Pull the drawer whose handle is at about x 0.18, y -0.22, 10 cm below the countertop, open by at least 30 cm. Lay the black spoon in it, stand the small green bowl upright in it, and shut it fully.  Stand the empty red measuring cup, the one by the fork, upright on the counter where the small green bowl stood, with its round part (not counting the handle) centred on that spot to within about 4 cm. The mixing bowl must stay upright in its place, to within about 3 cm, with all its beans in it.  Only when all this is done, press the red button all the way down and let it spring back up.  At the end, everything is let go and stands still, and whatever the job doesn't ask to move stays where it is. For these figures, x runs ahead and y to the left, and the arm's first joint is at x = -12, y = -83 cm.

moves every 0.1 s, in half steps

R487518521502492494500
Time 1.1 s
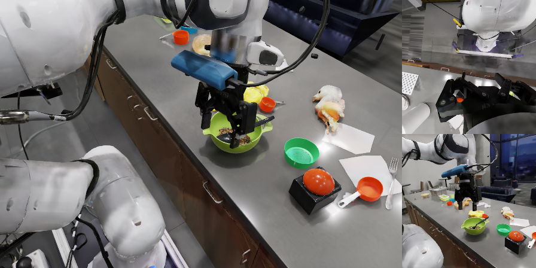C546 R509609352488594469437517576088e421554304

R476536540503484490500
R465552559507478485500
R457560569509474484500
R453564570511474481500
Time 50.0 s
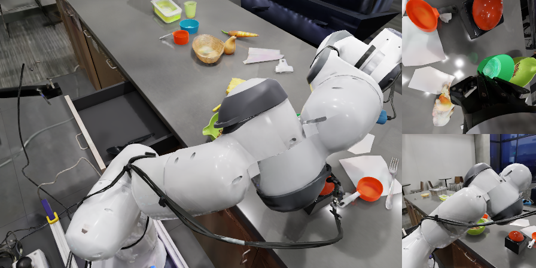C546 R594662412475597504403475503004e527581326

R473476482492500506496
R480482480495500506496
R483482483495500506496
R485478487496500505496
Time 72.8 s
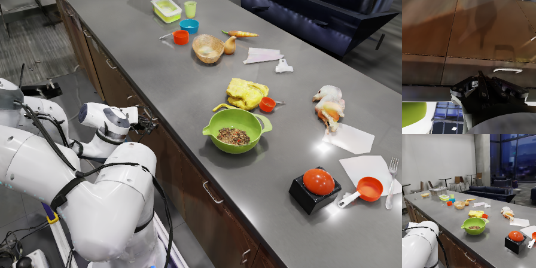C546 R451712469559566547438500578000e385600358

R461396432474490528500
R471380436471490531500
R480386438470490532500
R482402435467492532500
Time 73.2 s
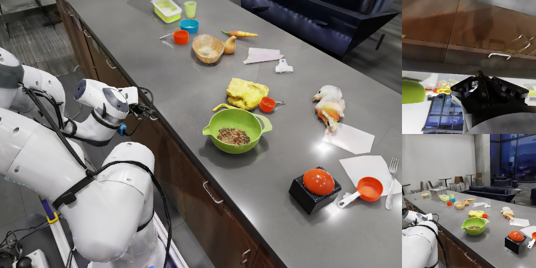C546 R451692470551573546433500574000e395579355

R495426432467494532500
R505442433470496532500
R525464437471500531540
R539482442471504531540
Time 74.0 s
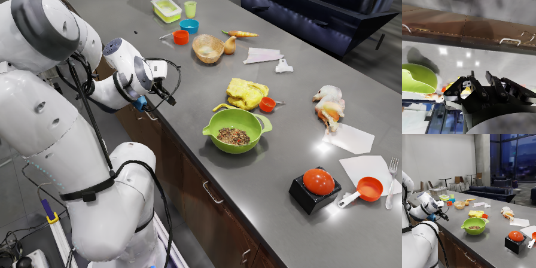C546 R471675466539586533437499578041e424554354

R551494475479506527540
R549490479482506527538
R548486483482506527528
R547486482482504527519
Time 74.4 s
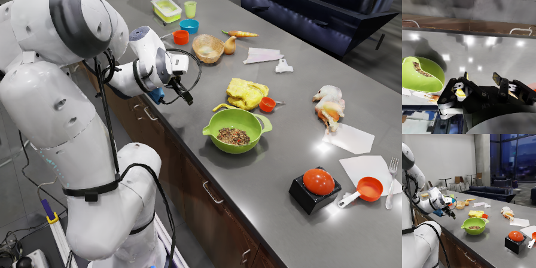C546 R487672465534591525443499582084e439549356

R546486484482504527509
R544486485485506527500
R543486484485506527500
R543484484486506525500
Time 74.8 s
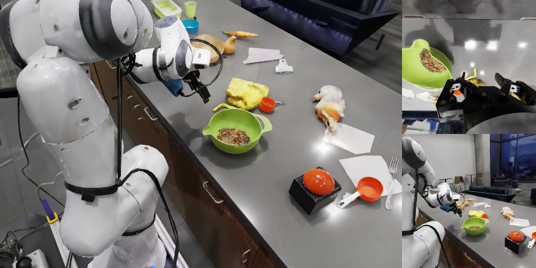C546 R502669464528594518447499585088e448548358

R543484484488506524500
R544484482488504524500
R544486480489504522500
R545486478487504521500
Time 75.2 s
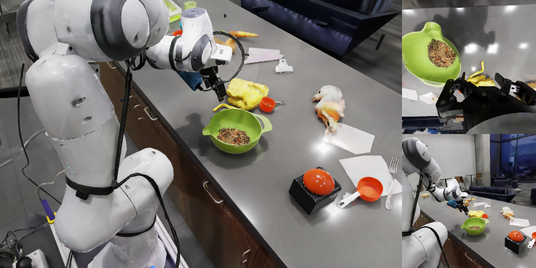C546 R515665462521597514450498587088e453548360

R546488477489504519500
R549488476487504518500
R552492476489504516500
R555494473487504515500
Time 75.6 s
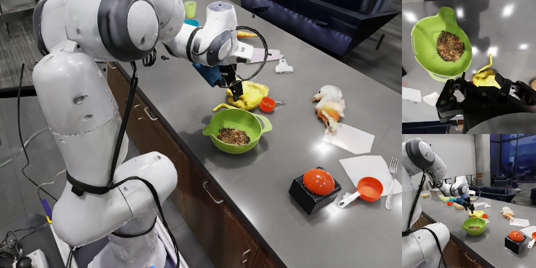C546 R529662458515598511453497588088e457549362

R554496470488504514500
R554496470488504514500
R553498469490502512500
R553498469490502512500
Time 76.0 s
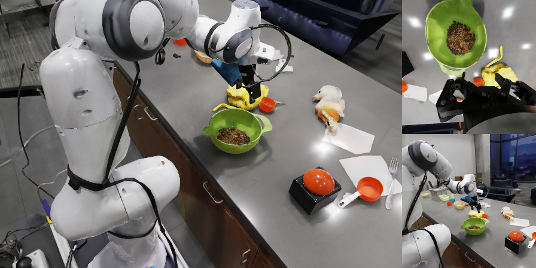C546 R542661452512599508456498590088e460551365

R551500468490502512500
R551500465490502512500e533512517
R551500462491502511500e534512516
R551500462492502512500
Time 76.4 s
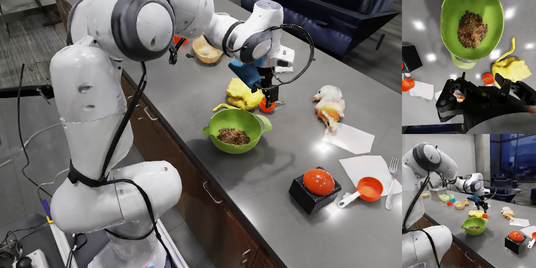C546 R555660446510599505458500591088e464553368

R551500459492500512500
R548502459495500512500
R548502459494500510500
R546504458494500510500
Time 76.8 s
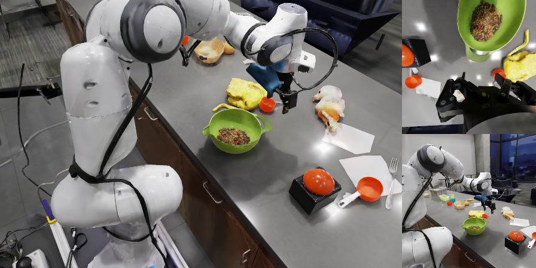C546 R568660437508600503458501591088e469555370

R546504458497500510500
R546504458497498510500
R546506458497498510500
R546504458497498510500
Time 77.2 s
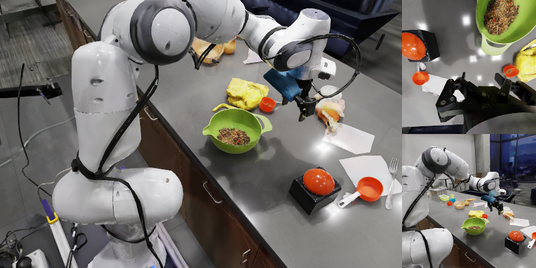C546 R578660429508600503458501591088e474557372

R548504459497500510500e543514502
R548504459497500510500e546516502
R548502459497500510500
R549502461498500509500
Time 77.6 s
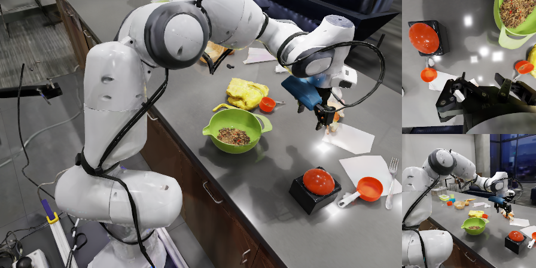C546 R591661419507600501459502591088e481560373

R551502462498500509500
R551502462498500509500
R551502462499498510500
R549504461499498510500
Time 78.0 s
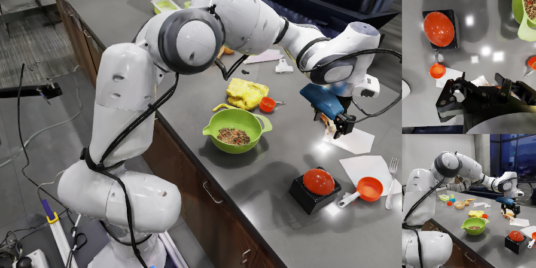C546 R602662410506600501458502591088e488563374

R549506458499500510500
R549506458498500509500
R545508457498500509500
R545510457499500510500e554526486
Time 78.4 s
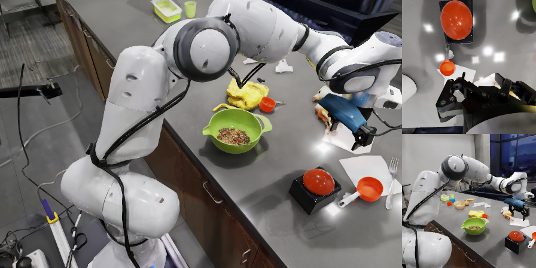C546 R613664399505600500459502591088e496567373

R543512456499500510500e554524483
R542512451501500508500
R540512447501500508500
R536512449501500508500
